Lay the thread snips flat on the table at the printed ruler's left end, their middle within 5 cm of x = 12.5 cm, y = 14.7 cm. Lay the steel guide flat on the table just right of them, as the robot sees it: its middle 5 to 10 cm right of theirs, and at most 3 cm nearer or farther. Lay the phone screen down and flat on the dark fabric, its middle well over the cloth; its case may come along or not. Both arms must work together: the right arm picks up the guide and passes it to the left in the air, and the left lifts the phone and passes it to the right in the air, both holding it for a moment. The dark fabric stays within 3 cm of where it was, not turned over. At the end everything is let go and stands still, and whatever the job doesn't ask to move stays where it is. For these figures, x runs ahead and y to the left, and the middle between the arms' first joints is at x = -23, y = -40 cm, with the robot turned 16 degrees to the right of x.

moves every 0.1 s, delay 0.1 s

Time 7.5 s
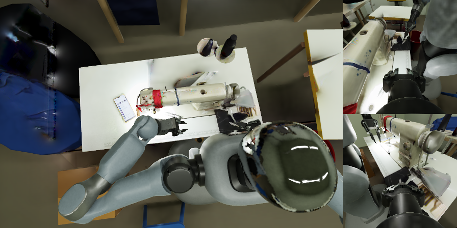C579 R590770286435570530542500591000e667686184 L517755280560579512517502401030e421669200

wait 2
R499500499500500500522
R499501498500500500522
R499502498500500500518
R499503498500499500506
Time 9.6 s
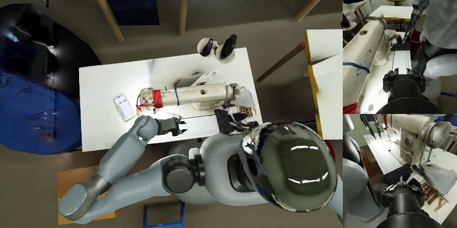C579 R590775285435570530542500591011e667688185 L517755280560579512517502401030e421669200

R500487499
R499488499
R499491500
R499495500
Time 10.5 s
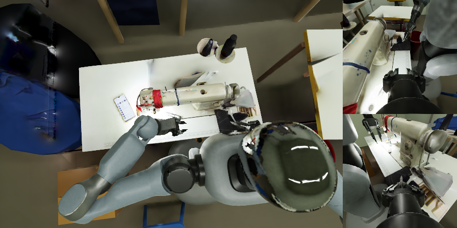C579 R590771285435570530542500591011e668686185 L517755280560579512517502401030e421669200

R483497498500495500490
R476496499500493500490
R469494499501492501490
R467493499501491501490
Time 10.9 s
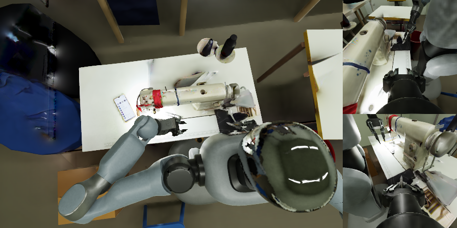C579 R583770284433570525535500594011e670689189 L517755280560579512517502401030e421669200

R466493498501491500490
R466493499501491500490
R465493499500491501490
R466493499500490501490
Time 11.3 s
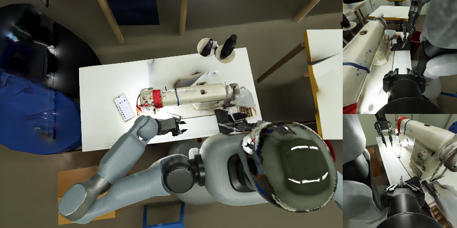C579 R568768283430570515522501597011e674699201 L517755280560579512517502401030e421669200

R466493499501490501490
R466493499501491500490
R466493499501491500490
R466492499501491501490
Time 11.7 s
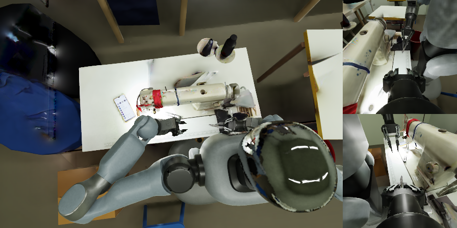C579 R557766282429570507511501599011e673710213 L517755280560579512517502401030e421669200

R466493499501491501490
R467495500500491501490
R468495500500491501490
R473496501501493500490e477527525
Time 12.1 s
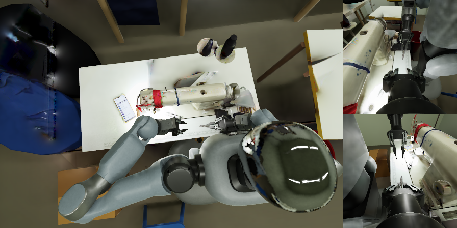C579 R542764282428570497497500600011e666723228 L517755280560579512517502401030e421669200

R479496500501495500490e478522517
R482496499500496500490
R486498500500496500490
R488498500500497500490
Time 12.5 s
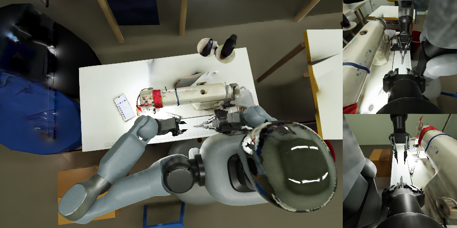C579 R535762281429570493490500599011e659731235 L517755280560579512517502401030e421669200

R491500500500498500490e484512500
R491498500499498501490e488508501
R495500501
R494499501
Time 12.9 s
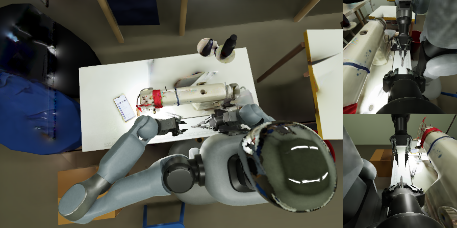C579 R532762281429570490487500599011e654735236 L517755280560579512517502401030e421669200

R494499500501498500490
R493498499
R495500500
R497500500
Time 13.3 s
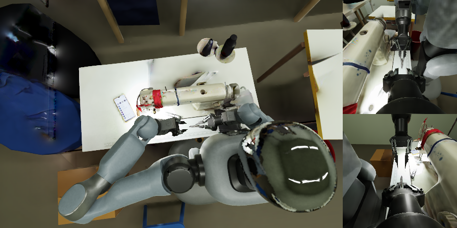C579 R530762281429570490485499599011e652736237 L517755280560579512517502401030e421669200

hold
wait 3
L502503500
L505506501
L509511500499501499500
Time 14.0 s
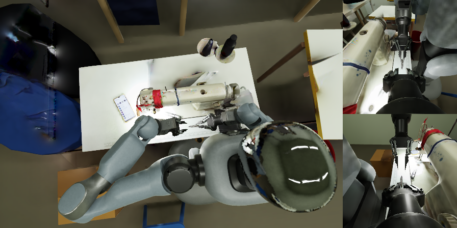C579 R530762281429570490485499599011e651737237 L518756280560579512517502401030e420668203

L510514501
L506512501
L505511500
L505510500
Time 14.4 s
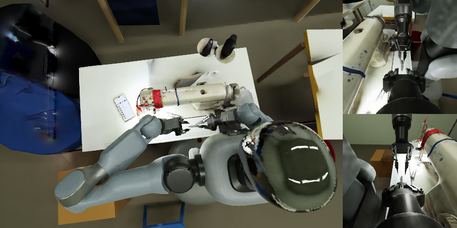C579 R530762281429570490485499599011e651737237 L522760281561578512516502401030e418665213

L505509499500501499500
L504508499
L503508500
L501505500
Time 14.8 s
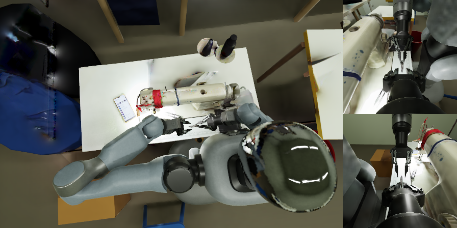C579 R530762281429570490485499599011e651737237 L524763281562578511515502401030e416662219

L501505500
L503506500
L503506499
L501503499499500500469
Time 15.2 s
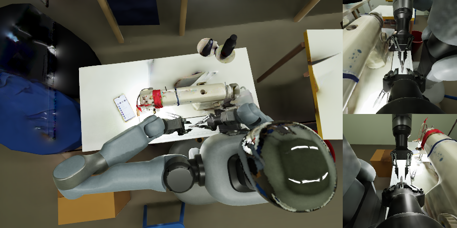C579 R530762281429570490485499599011e651737237 L525765281562578511515502401030e416661223

L499502500499500500470
L499501500500500500480
L499501500500500500489
L499501500500500500489
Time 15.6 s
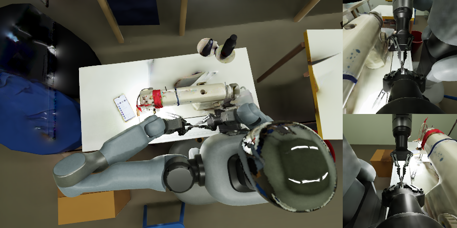C579 R530762281429570490485500599011e651737237 L526765281562578511515502401011e416661225

L499501500500500500489
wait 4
R500500500500500500520
R500500500500500500520
R500500500500500500517
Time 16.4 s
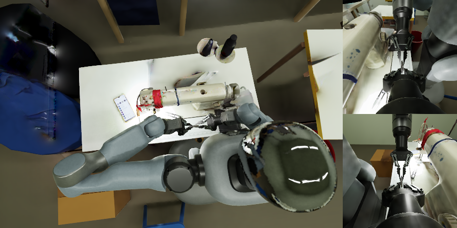C579 R530762281429570490485500599024e651737237 L525765281562578511515502401011e416661225

R500500500500500500506
hold
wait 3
L496499499
L492499499
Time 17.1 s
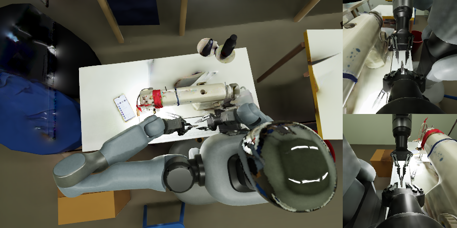C579 R530762281429570490485500599029e651737237 L525765281562578510515501401011e416662221

L483498499500498500490
L475498500501497500490
Re493503494 L469499501501494500490
Re492504493 L466500500501492500490
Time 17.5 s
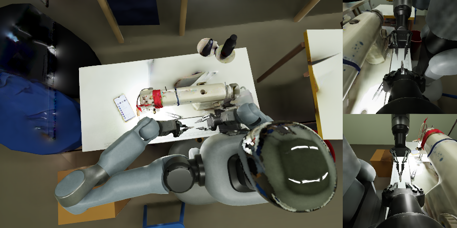C579 R530762282429570490485499599029e651737237 L516765279561578513519501402011e420666205

L465501499500491500490
L465502498500490500490
L464502498500490501490
L463502497500490501490
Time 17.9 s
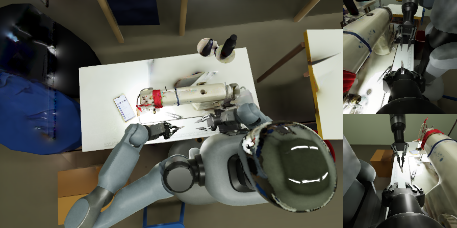C579 R529761281429570490485500599029e649737235 L504765278560578520530501405011e428671186

L463502498500491501490
Re494503495 L463503497500491501490
Re494503494 L463503497500490500490
L463503496500490500490
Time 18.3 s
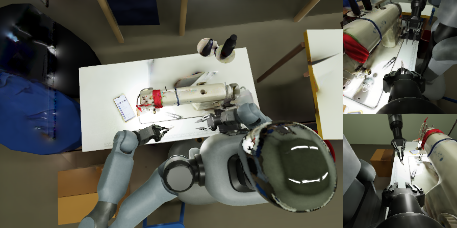C579 R530762281429570490485500599029e648738234 L488765277556578528543502410011e437671173

L462503496500490501490
L463502496500490501490
L463502496500490500490
L463503497499490500490
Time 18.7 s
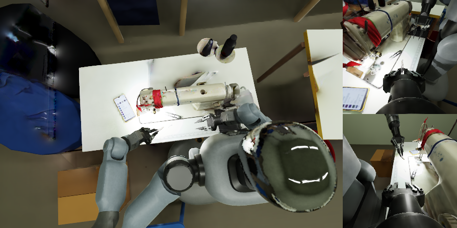C579 R530762281429570490485500599029e648738234 L476766276552578535554502416011e444671166

L463504496499490501490
L463505496500491501490e512507491
L463505495500491500490e511508492
L462505497500490500490
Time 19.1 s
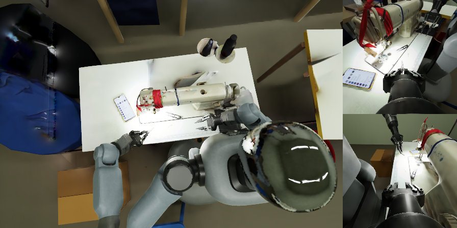C579 R530762281429570490485500599029e648738234 L460768274546578541566501425011e448672162

L463505497500490501490
L463506497500490501490
Re496502497 L463505497501490500490
Re495502496 L462505497501490500490
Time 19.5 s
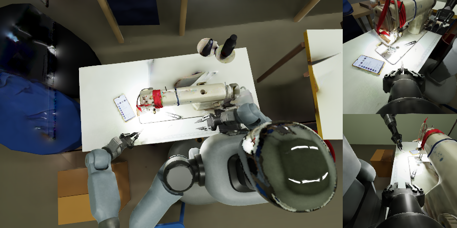C579 R530762281429570490485499599029e648738234 L448770272541579546574501433011e450674161

L462506496500490501490
L462505497500490501490
L462505497500490501490
L461505496500490501490
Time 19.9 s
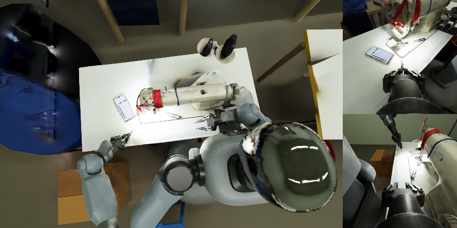C579 R530762281429570490485500599029e647738233 L433772270533579552583501445011e451676160

L462505496500490500490
L463505496500490500490
L476503498500494501490
L480505499500495501490
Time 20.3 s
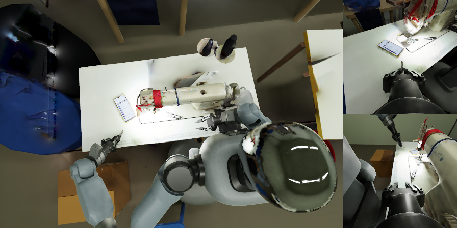C579 R530762281429570490485500599029e647739233 L420774268527579555589501455011e451678161

L479506500500495501490
L479507498500495500490
L484508499
L488508500
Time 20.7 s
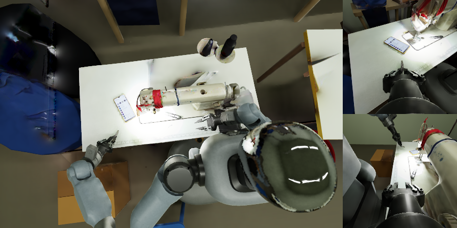C579 R530762281429570490485500599029e647739233 L413777268523579557592501460011e450680162

L491507500e499508503
L493506500500499500490e501508502
L494505500
L496503500
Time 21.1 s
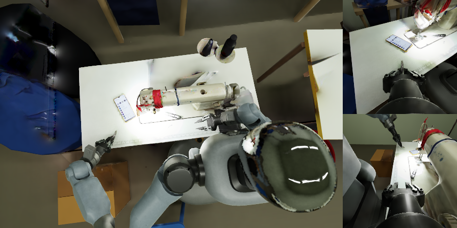C579 R530762281429570490485500599029e647739233 L411779268523579557592501461011e449682164

L496504500
L496505501
L495506501
L496503501501500501516
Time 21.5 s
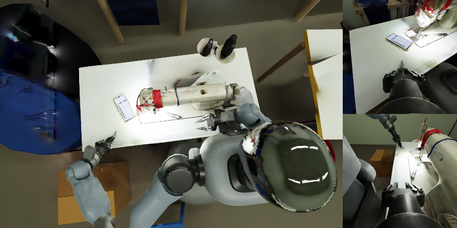C579 R530762281429570490485500599029e647739233 L410781267523579557592501461011e449683164

L497501501501500501516
L498500501500500501514
L499500501500500500505
hold
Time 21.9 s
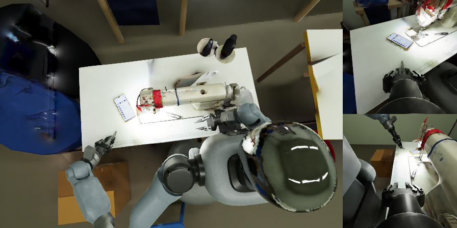C579 R530762281429570490485500599029e647739233 L410781267522579557592502461026e449683164

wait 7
L500495500500497500500
L500490501500495500500
L503486504501491501540
L505484508501488501540
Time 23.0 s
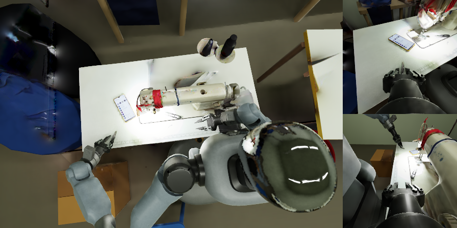C579 R530762281429570490485500599029e647739233 L409778268518579559595502469035e452683162

L511488515501486500540
L514491521502484500540
L517494524502484500535
L518496525502484500522
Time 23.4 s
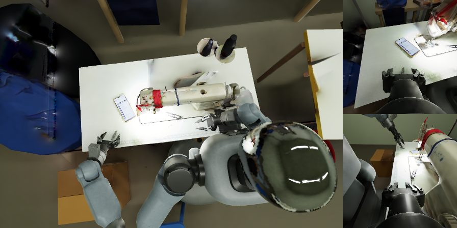C579 R530762281429570490485500599029e647739233 L412775274503578562600503492091e461688158

L518495527503484500509
L519496526503484500500
L518496527502484500500e515521502
L518495527502483500500e511520505
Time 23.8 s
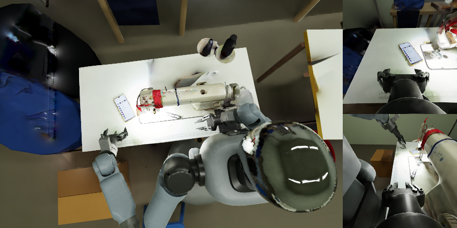C579 R530762281429570490485500599029e647739233 L417775283487576563598503517100e469698157

L518496524502485500500
L517496521502488499500
L512496518502490500500e493504506
L509497513501492501500
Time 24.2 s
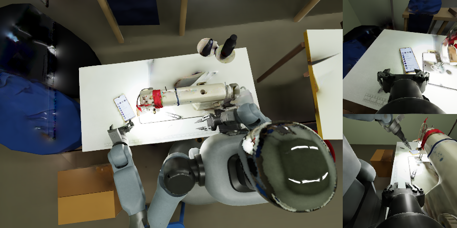C579 R530762281429570490485500599029e647739233 L422774291474575561593502537100e472705160

L509498511501494500500
L508498509501495499500e492501505
L506499507500496500500e488496504
L505499506500496501500
